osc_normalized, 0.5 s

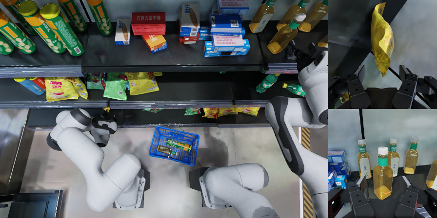R 464 -473 600, 95 -19 -26, -19 -98 0, 62. L 515 481 -249, 88 1 -47, 37 60 71, 62. Camera 0 45 1150, 36 0 -93, -1 -100 0

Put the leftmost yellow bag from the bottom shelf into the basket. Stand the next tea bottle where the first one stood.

[0.009, -0.007, 0.000, 0.003, -0.001, -0.002, -0.45, 0.018, -0.061, 0.008, -0.008, -0.004, -0.013, -0.45]
